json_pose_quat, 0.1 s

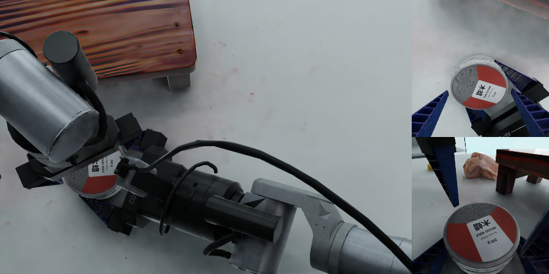R 347 176 13, 44 85 -29, 89 -46 0, 93. L 347 175 54, 0 0 -100, 34 -94 0, 103. Camera 171 29 857, 23 -3 -97, -13 -99 0
{"right": {"position": [0.347, 0.176, 0.013], "rotation": [0.309, -0.685, -0.418, -0.510], "gripper": 0.093}, "left": {"position": [0.347, 0.175, 0.054], "rotation": [0.001, 0.985, 0.172, 0.002], "gripper": 0.103}}

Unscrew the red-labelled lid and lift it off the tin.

{"right": {"gripper": 0.052}, "left": {"position": [0.347, 0.176, 0.048], "rotation": [-0.001, 0.985, 0.172, 0.002]}}
